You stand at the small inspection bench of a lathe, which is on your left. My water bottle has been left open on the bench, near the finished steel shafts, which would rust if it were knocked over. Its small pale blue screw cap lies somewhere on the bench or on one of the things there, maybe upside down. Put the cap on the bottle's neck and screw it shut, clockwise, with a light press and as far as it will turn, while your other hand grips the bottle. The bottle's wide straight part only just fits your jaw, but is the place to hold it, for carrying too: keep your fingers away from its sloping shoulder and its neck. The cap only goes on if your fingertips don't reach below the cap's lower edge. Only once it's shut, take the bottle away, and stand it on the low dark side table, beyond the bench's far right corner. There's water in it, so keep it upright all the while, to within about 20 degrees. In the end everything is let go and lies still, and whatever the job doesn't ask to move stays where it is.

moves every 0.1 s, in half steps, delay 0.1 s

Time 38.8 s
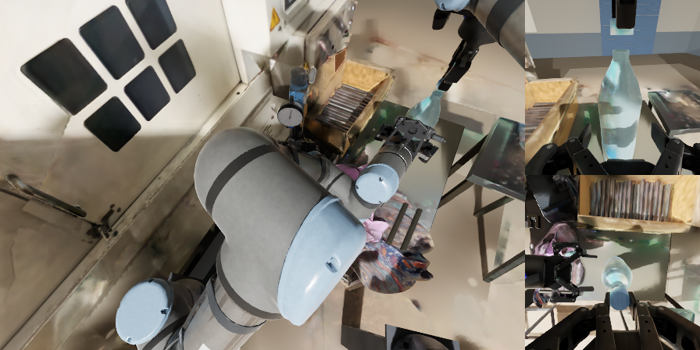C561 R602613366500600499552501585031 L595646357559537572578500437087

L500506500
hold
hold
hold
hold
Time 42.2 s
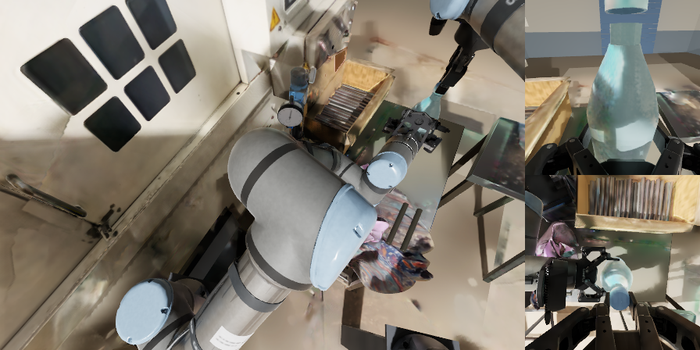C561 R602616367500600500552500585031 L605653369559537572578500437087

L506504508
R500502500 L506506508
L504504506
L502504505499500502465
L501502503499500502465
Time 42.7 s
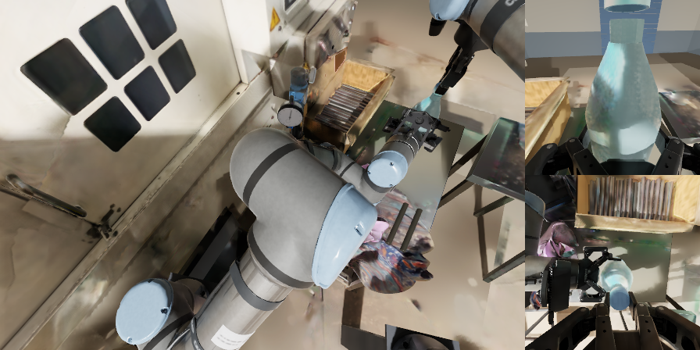C561 R602617367500600500552500585031 L606653370559537572578500437087

L501502503499500502465
hold
L499502502500500500469
L500502500500500500470
L500502500500500500470
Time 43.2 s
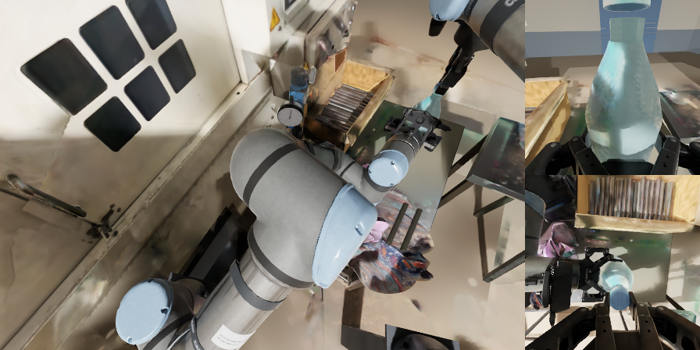C561 R602617367500600500552500585031 L606653370558537572578500437082

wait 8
R500504500
R500506500
R500510500
R500512500
R500512500
R500510500
R500510500
R500508500 L498502499
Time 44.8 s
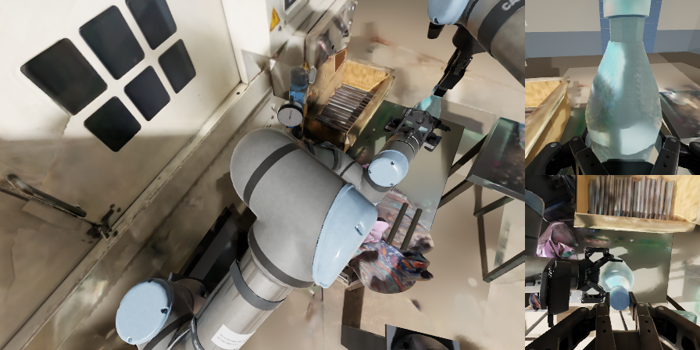C561 R602618367500600500552500585031 L606653370558537572578500437082

R500510500
R498510499
R498510499 L498504499
R498510499
R498510499
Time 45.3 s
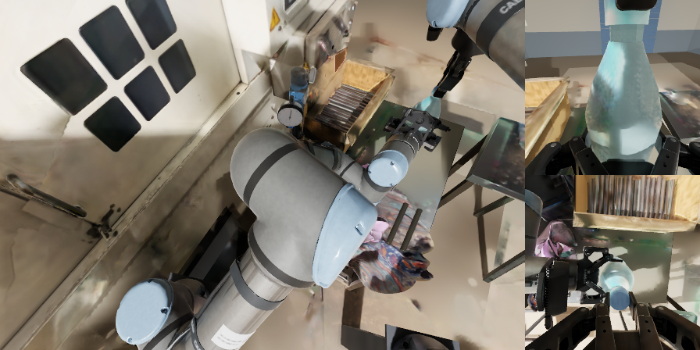C561 R603619367500600500552500585031 L606653370558537572578500437082

R498510499
R498510499
R498508499 L500504500
R498506499 L500504500
R498504499 L500504500
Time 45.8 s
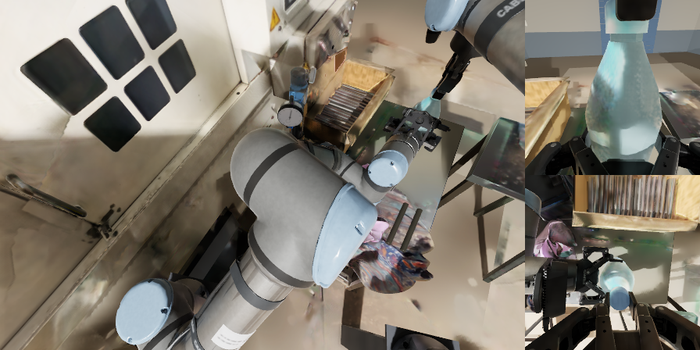C561 R603621367500600500552500585031 L606653370559537572578500437082

L500504500
L500504500
L500504500
L500504500
L500504500
L500504500
L500504500
L498504499
L498504499
L498504499
L498504499
R498502499 L498504499
R500504500 L500504500
R500506500 L500504500
R500506500500524500490 L500504500
R498504499500550500490 L500504500
R498504499500576500490 L500504500
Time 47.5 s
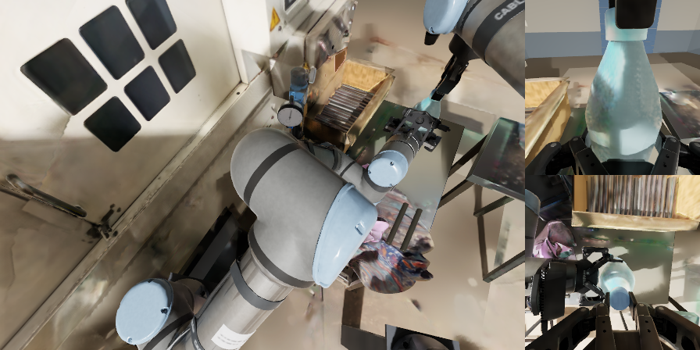C561 R603622367500600500555500584031 L606653370559537572578500437082

R498502499500592500490 L500504500
R498500499500600500490 L500504500
R498500499500604500490 L500504500
R498500499500606500490 L500504500
R499498497500608500490 L498504499
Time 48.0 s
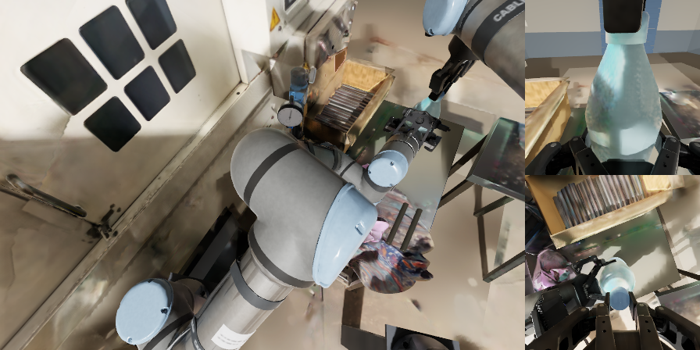C561 R603622367500600500586500551031 L606653370559537572578500437082

R498498499500608500490 L498504499
R498498499500608500490 L498504499
R498498499500608500490 L498504499
R496498499500608500490 L498504499
R498498499500608500490 L500504500
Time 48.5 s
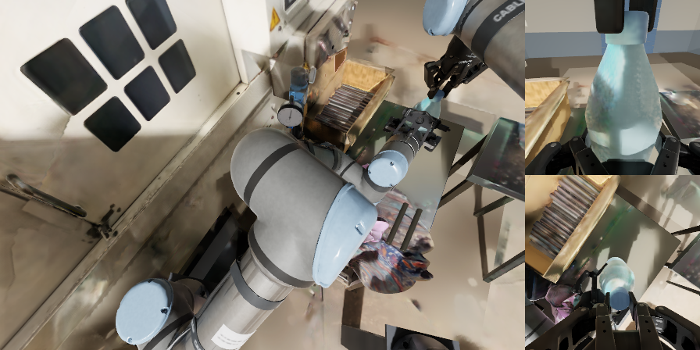C561 R602622367500600499600500496031 L606653370559537572578500437082

R498498499500608500490 L500504500
R498498499500608500490 L500504500
R498498499502608501490 L500504500
R498498499502608501490 L500504500
R498498499503608499490 L501504498
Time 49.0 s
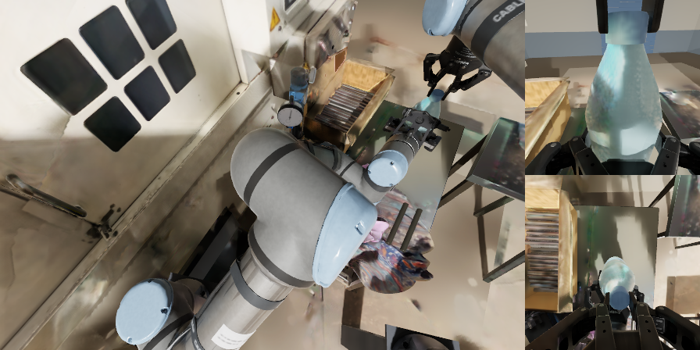C561 R602622367500600499582500443031 L606653370559537572578500437082

R497498501501608498490 L501504498
R499498502500608500490 L499504497
R499496502500608500490 L499504497
R501496503500608500490 L499504497
R501496503500582500490 L499504497
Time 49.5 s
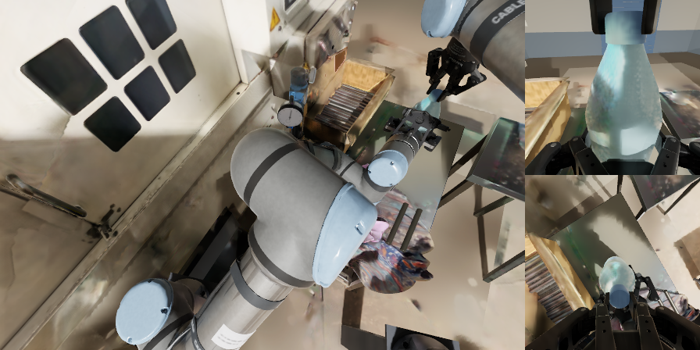C561 R602622366500600500539500408031 L606653370559537572578500437082

R504496501501556498490
R504496501501532498490
R504496501501516498490
R504496501501508498490
R504496501
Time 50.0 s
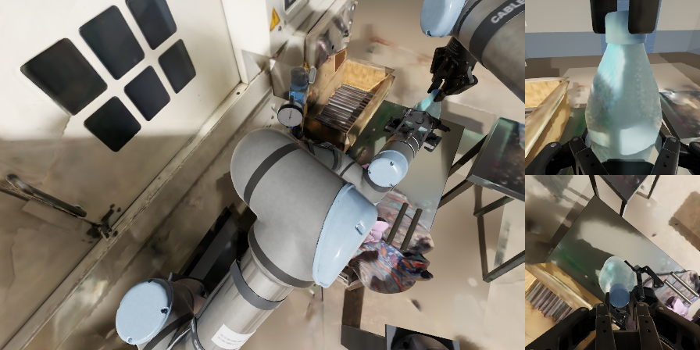C561 R601622367500600499511500401031 L606654370559537572577500437082

R504496501
R504496501
R504496501
R504496501
R504496501 L497504501
R504496501
R504496501
R504496501502498501523 L497504501500500500514
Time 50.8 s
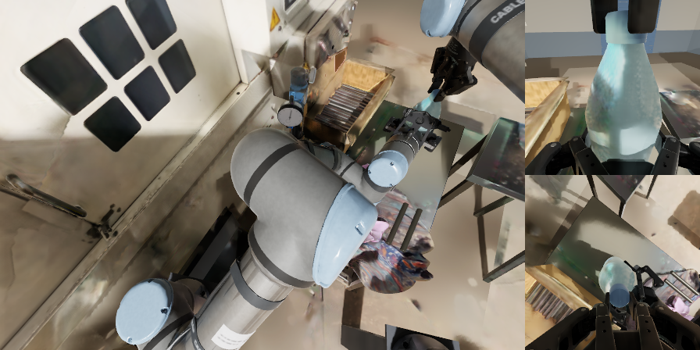C561 R602622366500600499509499400031 L606654370559537572577500437082

R504496501502498501523 L497504501500500500505
R504496501502498501523 L497504501500500500505
R504496501502498501523 L497504501499500502505
R504496501500500500523 L497504501499500502505
R500498500500500500507
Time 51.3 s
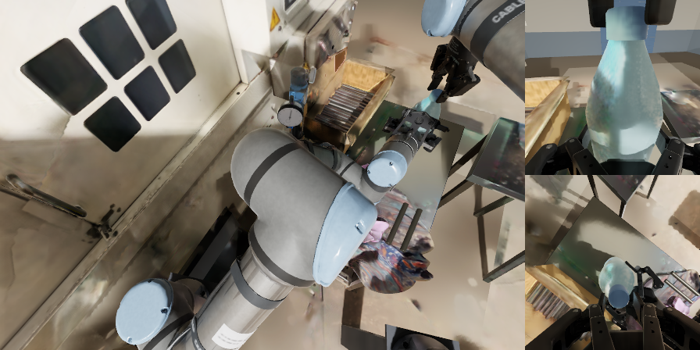C561 R602622367500600500510500400050 L606654370559537572577500437087

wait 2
L501496498
L501496498
L501494498
L500494500
L500496500
R500488500501496498500 L498496495
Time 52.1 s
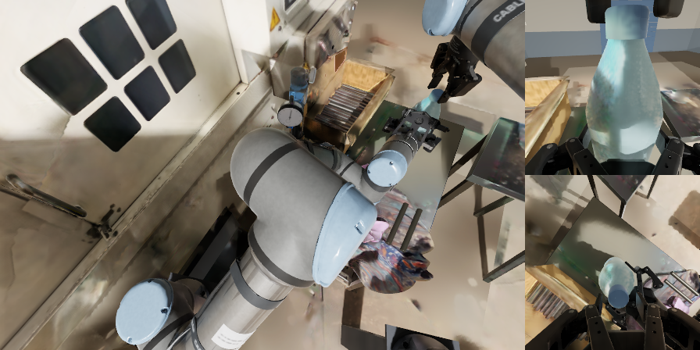C561 R602622367500600500510500400053 L605654370559538572577501437087

R501478496503494497500 L491494488
R504466495503490497500 L489492483
R505458493504488495500 L486490480
R505454493504488495500 L482490479
R505462493503490497500 L487492483
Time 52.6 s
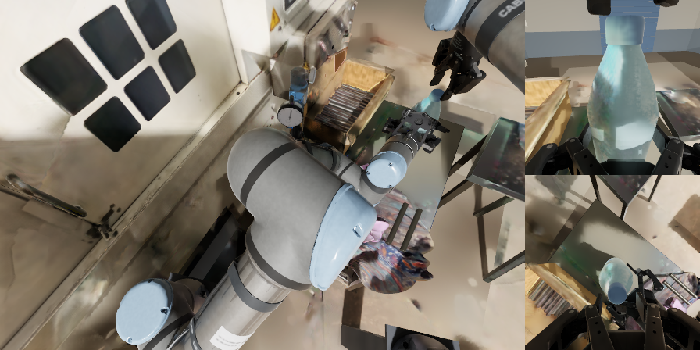C561 R602619366501600501513501401053 L604653368559538572577501437087

R506470489504484495500 L482490479
R507480486507478492500 L481488476
R509484482508472490500 L476486472
R507492481508474490500 L479488476
R509496480508472488500 L478488473
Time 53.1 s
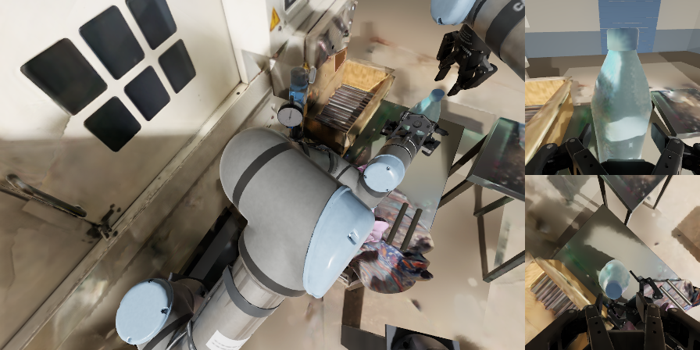C561 R603614364504600504522503403053 L602651365559538572577501437087

R509498480508470488500 L476486470
R510498478511466487500 L475484468
R509500482508472490500 L478488473
R509500480510470489500 L476486472
R510502478508470488500 L476486472
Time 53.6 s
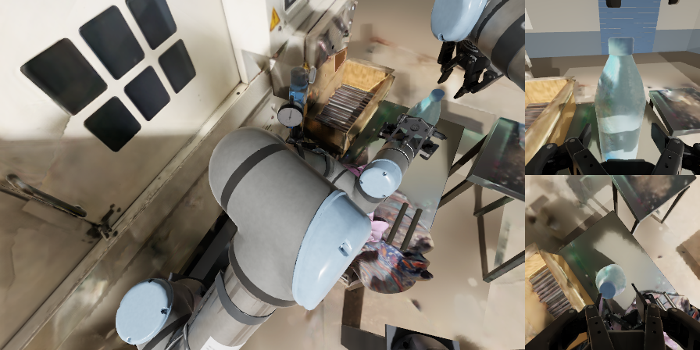C561 R604613362509599510537506407053 L598649361559538572577501437087

R510502478510468489500 L472484471498502499500
R509504480508472490500 L477486475
R507504479508470488500 L474486476497502501500
R507504479508470488500 L473486475497502503500
R508504477511468487500 L469484474497504503500
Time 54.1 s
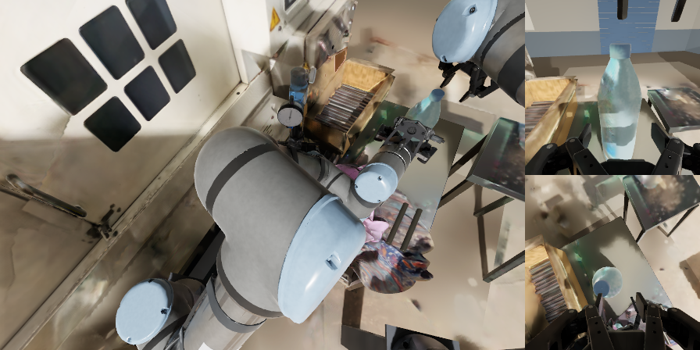C561 R605613359513598516551507414053 L594647357559538571577500436087

R509504480508472490500 L474488478
R509506480510470489535 L471486479497504503500
R509506480510470489535 L471486479497504503500
R510508478511468487535 L467484478496504505500
R509506482508472488535 L472488482497504503500
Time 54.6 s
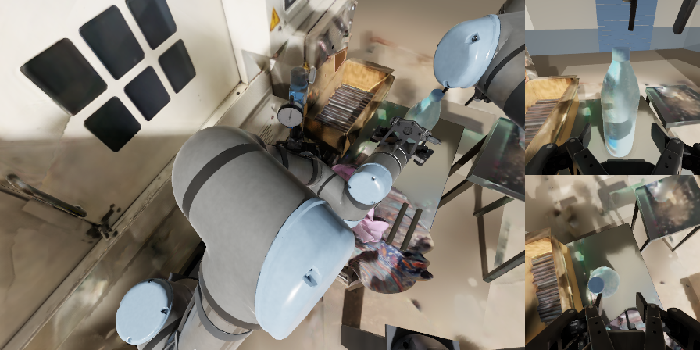C561 R606614356515596523564508424057 L590644353560540570576500435087

R509508482510472489528 L471486481496506505500
R509510482510470489514 L469486480494506504500
R507510481512468489500 L467484478494506504500
R506510483510472491500 L471488481494506504500
R505510485512472489500 L471486481496506505500
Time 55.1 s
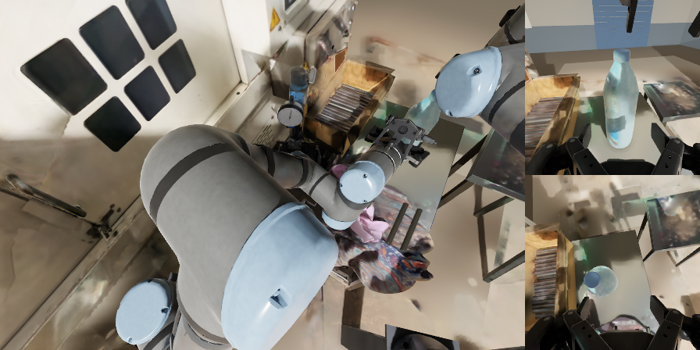C561 R607615353517594531576508435088 L586642350561543567574500433087

R505512485512470489500 L469486480496506505500
R507514486515468488500 L467484480495508507500
R507514487512474489500 L470488483496506505500
R507516487514472490500 L468486482494506504500
R507516487514472490500 L468486482494506504500
